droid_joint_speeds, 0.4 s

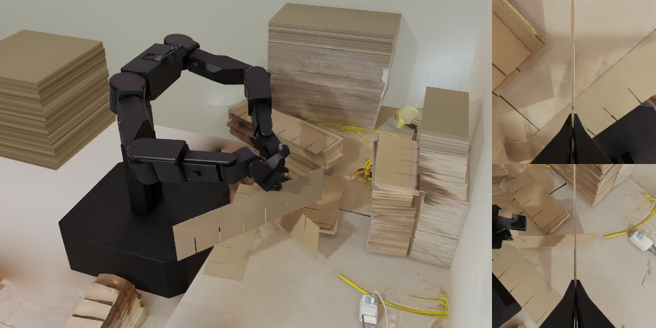R joints -79 51 69 -56 -83 47 61, 586 -342 350, 40 47 -79, 77 -64 1, 1. L joints 81 9 -109 55 104 25 -63, 508 -127 158, 6 -7 -100, -62 -79 2, 1. Camera 908 -1529 1274, -28 78 -56, 94 34 0

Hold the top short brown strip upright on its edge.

[0.12, -0.02, 0.00, 0.02, 0.17, 0.02, -0.20, 1.00, -0.12, 0.03, -0.03, -0.12, -0.05, -0.07, 0.07, 1.00]
